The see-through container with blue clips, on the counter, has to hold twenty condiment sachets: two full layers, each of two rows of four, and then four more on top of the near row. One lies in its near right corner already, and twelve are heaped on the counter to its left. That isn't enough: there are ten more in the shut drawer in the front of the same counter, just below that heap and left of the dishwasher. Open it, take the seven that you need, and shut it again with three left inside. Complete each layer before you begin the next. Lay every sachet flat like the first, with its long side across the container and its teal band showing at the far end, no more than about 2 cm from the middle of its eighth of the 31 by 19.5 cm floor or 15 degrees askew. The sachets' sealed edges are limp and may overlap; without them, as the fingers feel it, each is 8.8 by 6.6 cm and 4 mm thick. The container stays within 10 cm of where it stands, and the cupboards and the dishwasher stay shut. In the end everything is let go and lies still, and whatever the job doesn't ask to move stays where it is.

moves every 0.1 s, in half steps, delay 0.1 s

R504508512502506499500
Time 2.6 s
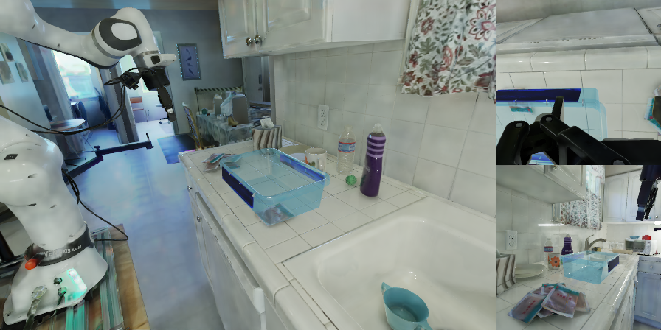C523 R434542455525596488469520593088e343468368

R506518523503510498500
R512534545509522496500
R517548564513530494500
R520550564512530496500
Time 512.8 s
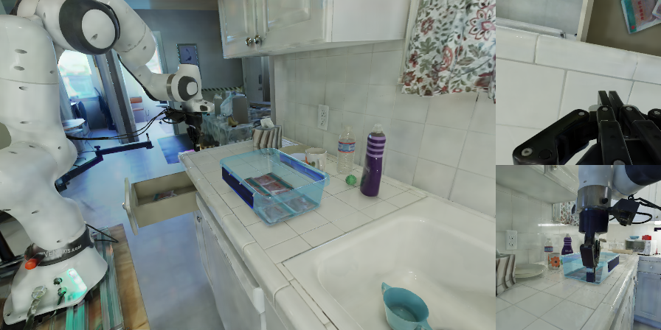C523 R436584506495600504440494580006e405472398

R438538512
R435538511498496497500
R432538511498496497500
R425544511495496496500
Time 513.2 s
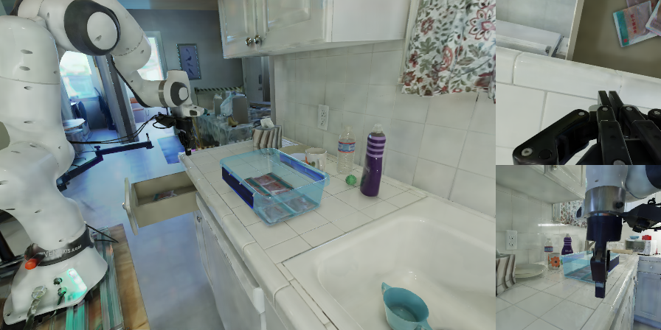C523 R425589508497600502438497579006e403472401

R438538509496496498500
R436540506496496498500
R433542502496496498500
R424546499495496496500
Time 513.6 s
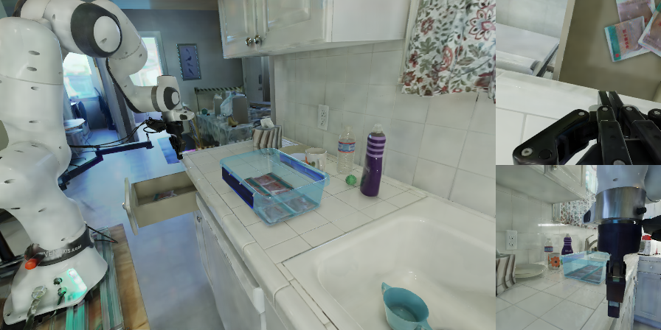C523 R414594509499600500437500577006e403473404

R437540500
R434540492498492497500
R432540486498490494500
R426544481498486494500
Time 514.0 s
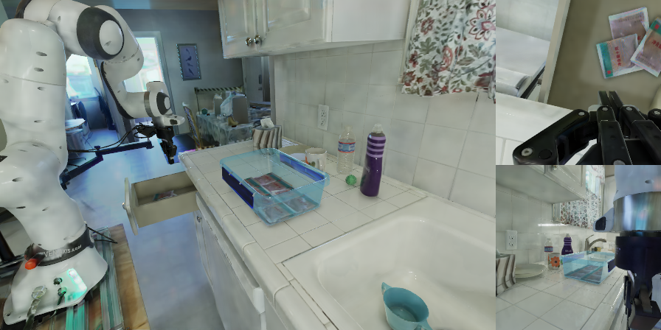C523 R403599508501600498434502575006e401473406

R440538483498490494500
R440536476500484493500e469494512
R438538470499480491500
R432540462499474488500
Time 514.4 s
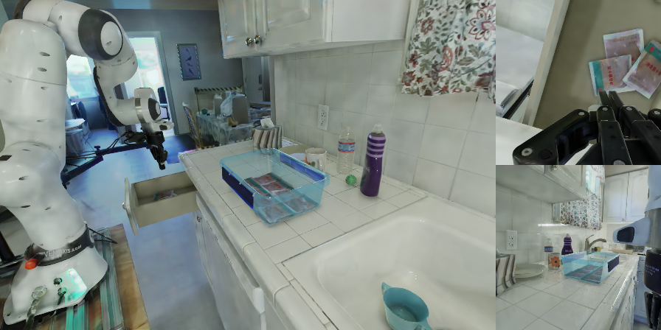C523 R392604506503600497429505570006e399473408

R447530466500480490500
R450526459501480487500
R453524453501478487500
R445526445500474486500
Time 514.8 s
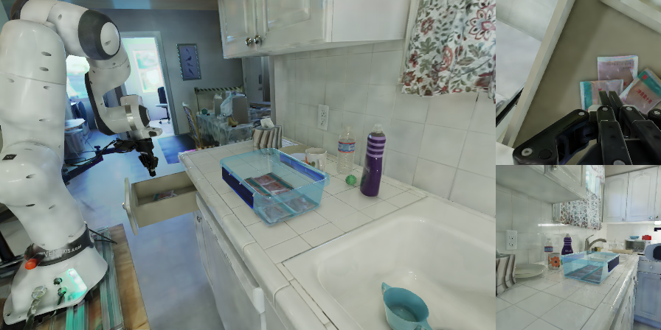C523 R382610501507600497421507561006e396473410

R458520454501480487500
R454518451501480487500
R450516449501478487500
R441516443500476486500
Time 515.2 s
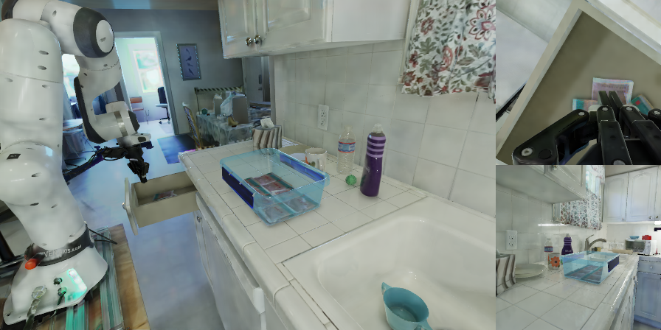C523 R374614494512599498415511551006e392472410

R455510453499482488500
R453504453502490492500
R449500450503494493500
R450498452504498495500
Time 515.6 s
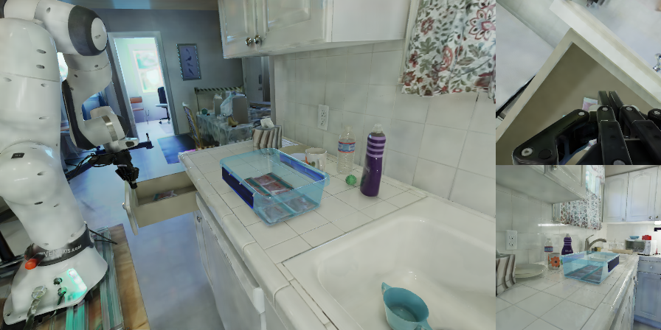C523 R365616487515599498411515543006e388471410

R442498445
R437498441
R441496443
R449520450
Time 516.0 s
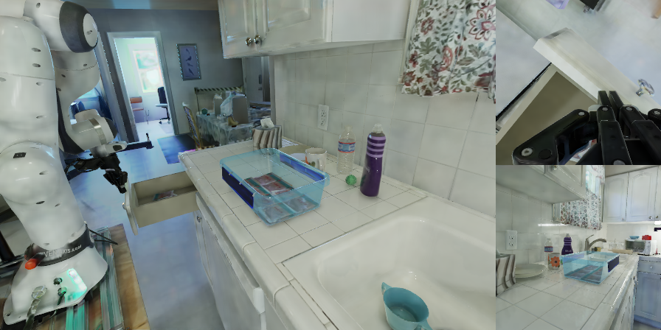C523 R355617480516599499411515542006e384469408

R460544460
R473544472
R484560484
R491566494
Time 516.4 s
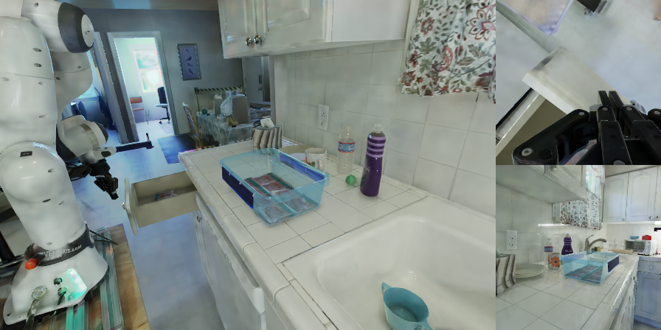C523 R350621474519598501411517543006e382470410

R496568501
R491560504496502505500
R488552508496502505500
R490544510
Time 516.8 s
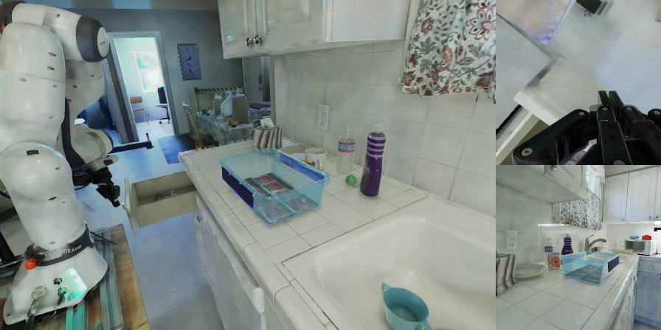C523 R350629472519598500411517543006e386474417

R491538511
R491534508e498524536
R493530507e494522531
R493528507
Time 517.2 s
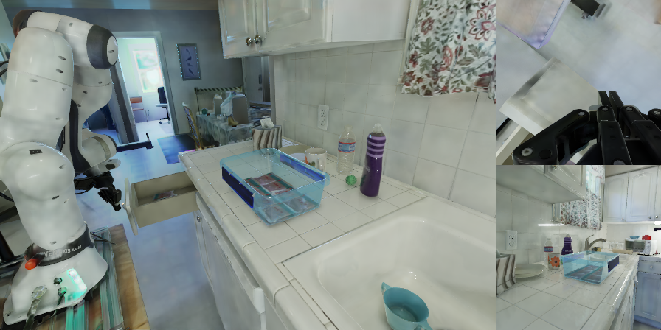C523 R350634473518598499411516543006e388478422

R496526508
R496524508
R495520506
R495516506
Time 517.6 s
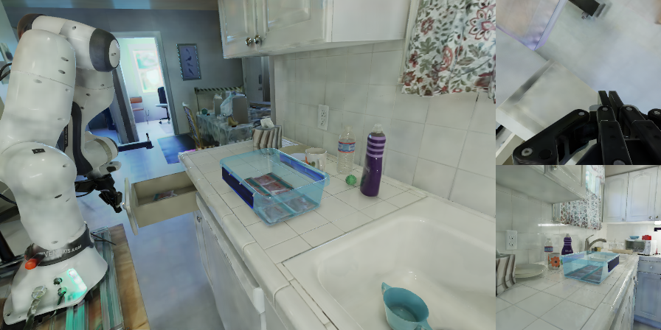C523 R350636473518598499411516543006e388479424

R495512506
R495510506
R496508505
R495508503
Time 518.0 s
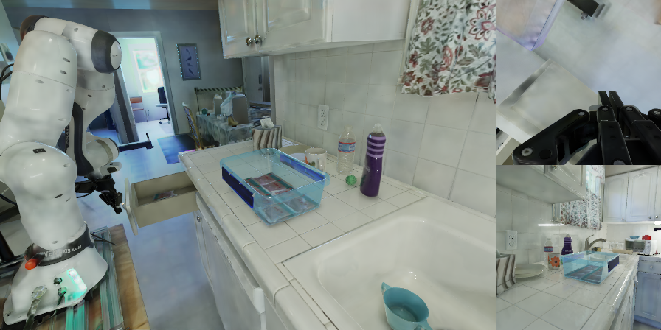C523 R350637473518598499411516543006e388480425

R497506502
hold
hold
hold
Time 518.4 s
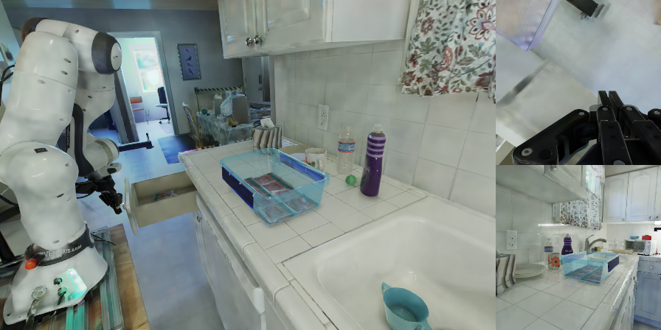C523 R349638474517598499411516543006e387481426

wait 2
R509498503
R516498506
R528498512
R536498517
R542496519
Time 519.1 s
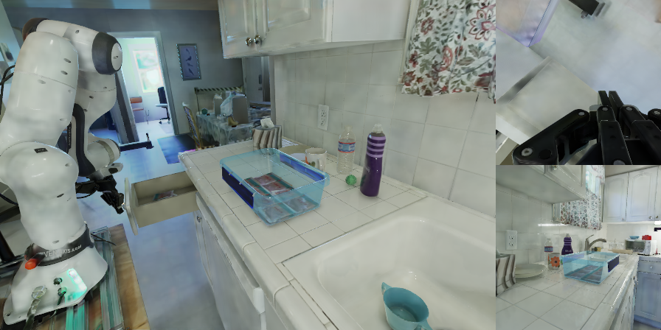C523 R351638475518598499412516544006e388481426

R545496520
R552496522501500497500
R560498527504502495500
R574500534510510490500
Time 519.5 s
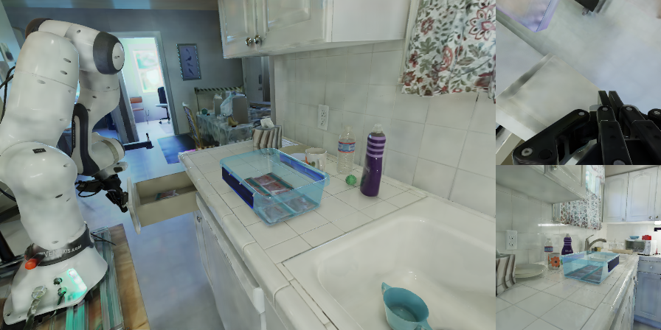C523 R355638477518598500412516545006e389481426

R586500540515518487500
R596500543521524485500
R600500545523528484500
R601500544525530483500
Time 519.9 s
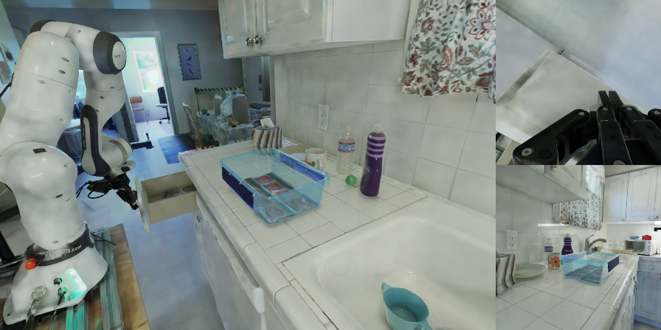C523 R365639483523597506417516554006e391482426

R598500544525530483500
R597500545526530485500
R597500545526530485500
R601500547527530486500
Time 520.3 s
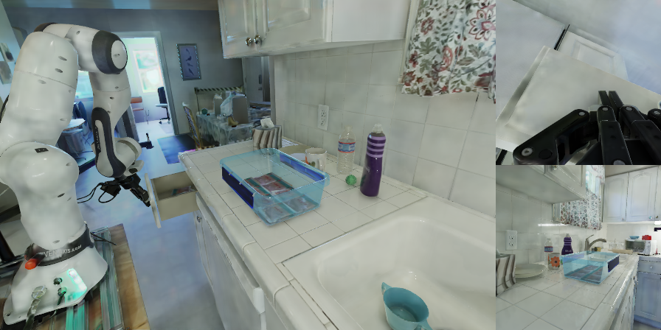C523 R378640489530594515427513568006e391482427

R603502548529530485500
R605504549529530485500
R607504550529532485500
R605506549529532485500
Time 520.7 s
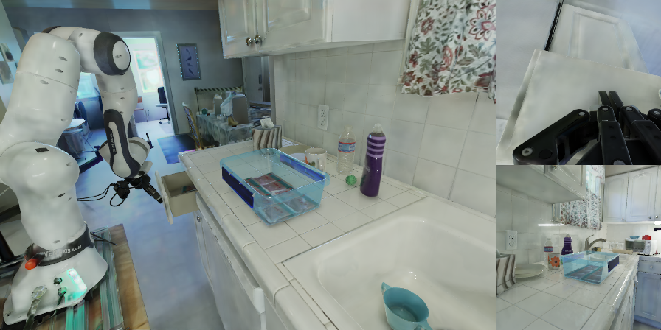C523 R390640496537590524438504578006e393484428

R605506549529530485500
R602506549530528487500
R600508545529528490500
R592506541522520492500
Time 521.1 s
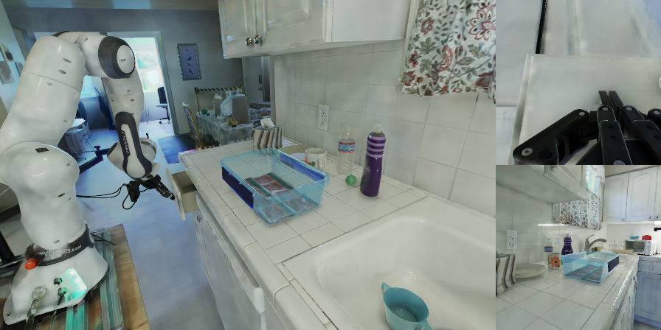C523 R403640502545583532450495586006e395486430

R585506538513514494500
R580504535505508497500e553526500
R576502533502506496500e557526495
R561502526
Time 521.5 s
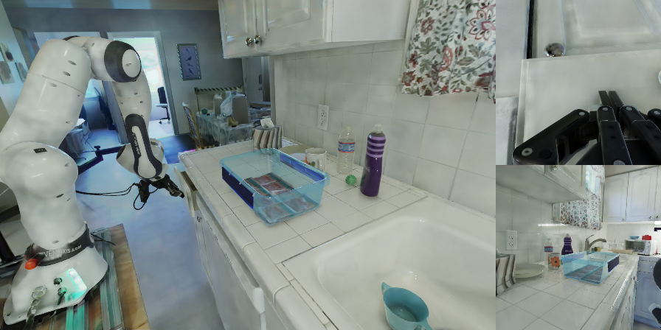C523 R412641507549580535456489589006e399489431

R556502522
R550502519
R544502518
R540502516e540516492
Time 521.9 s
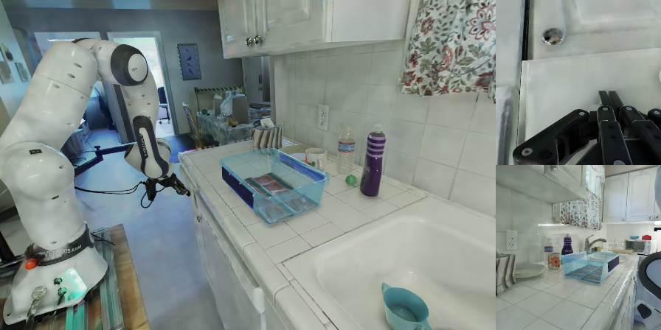C523 R419641510549580534457488589006e404491431

R532502512e539516490
R531502513
R532500512
R534500513
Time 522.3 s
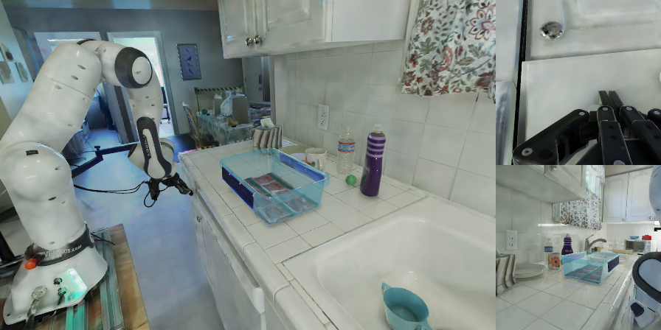C523 R421641511549580534457488589006e407492430

R535498515
R531498513
R527498511e530512491
R523498508e529510490
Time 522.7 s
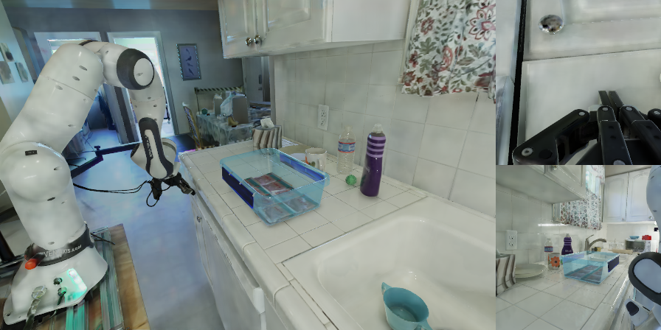C523 R424641512549580534457488589006e408493430

R519498506
R519498506
R519498506
R519496506
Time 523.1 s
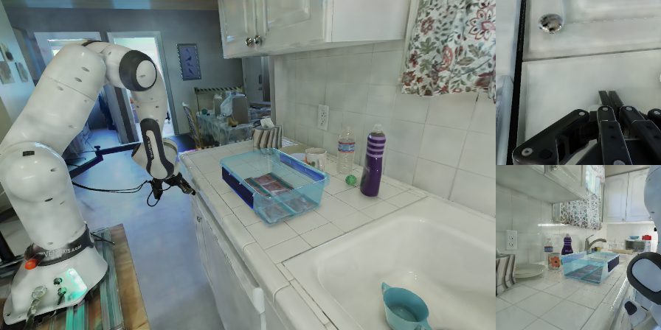C523 R424641513549580534456488589006e410494429

R519496506
R519496506
R519496506
R519496506
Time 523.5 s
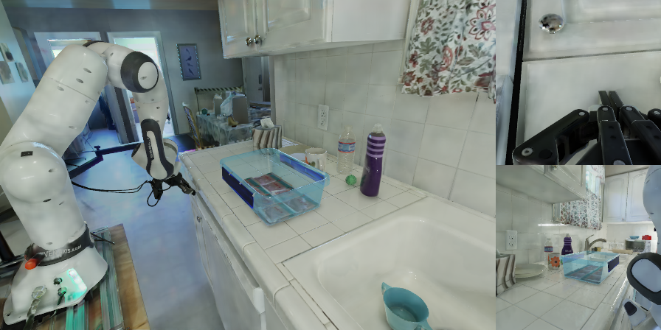C523 R424641513549580534456489589006e411494429

R519496506
R519496506
R519494506
R504492499499502498500
R492488491496502501500
R460466477492502506540
R431442463486502512540
R420400455483502517540
R423366449482502520540
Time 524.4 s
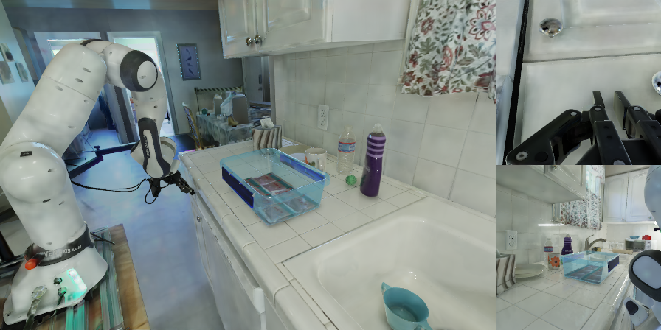C523 R420639513547583531457491590022e410492427

R442356448484502519540
R455360446486502515540
R468404447490500510540
R476446451493500507534
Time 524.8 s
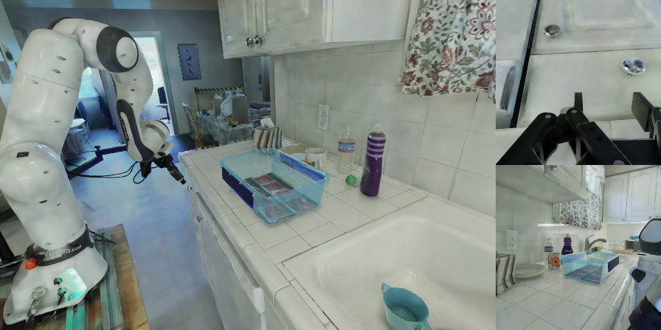C523 R413621511540589524458495591058e403481418

R479480456496500505526
R479496463497502507517
R480498470497502507508
R479496476499502506500
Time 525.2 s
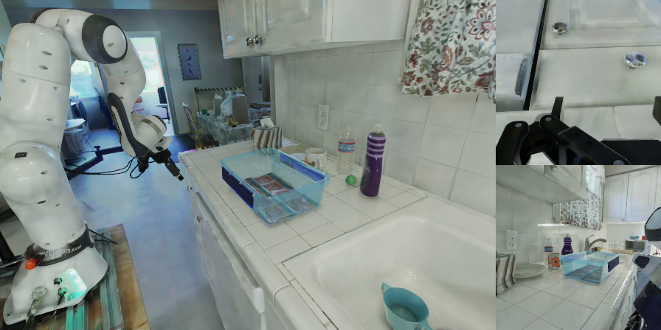C523 R413617508539589522458496591088e399476414

R484492480
R488490486
R494490492
R499494498
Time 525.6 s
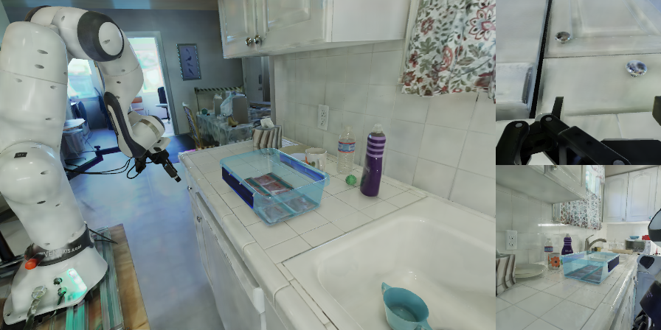C523 R410617505537590521458496591088e398475413

hold
hold
R498504504
R498504504
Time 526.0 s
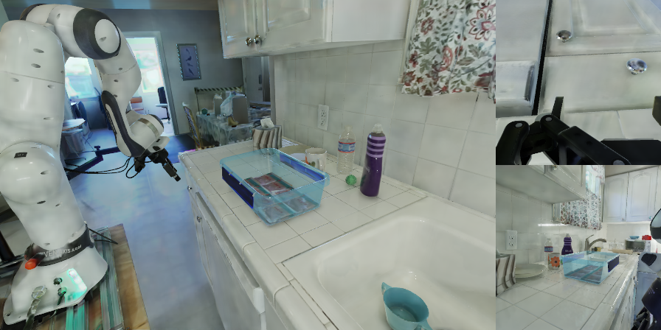C523 R410616505538590522458496591088e397474412

R498504504
R498504504
R498504504
R498504504
R498504504
R499504503
R499504503
R501504504
R502502503
R502500503
R502500503
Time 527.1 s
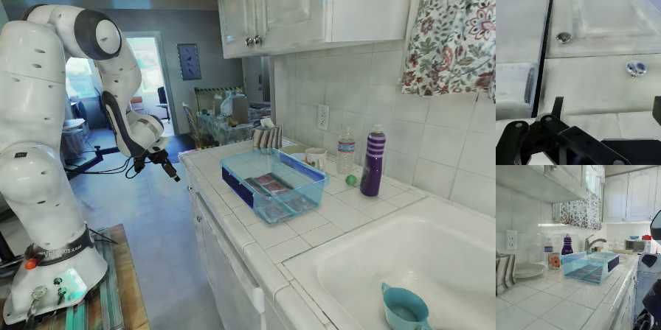C523 R410616505538590521458496591088e397475412

R502500503
hold
hold
hold
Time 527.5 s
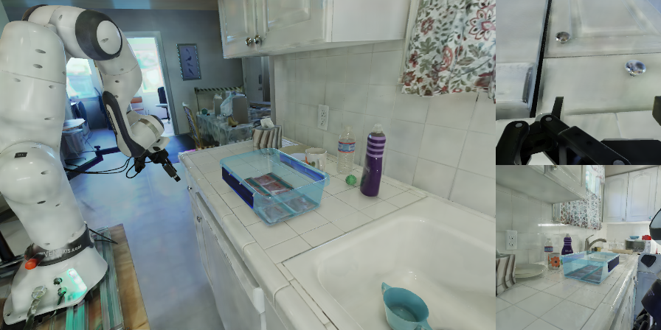C523 R410616506537590522458496591088e397475413

done
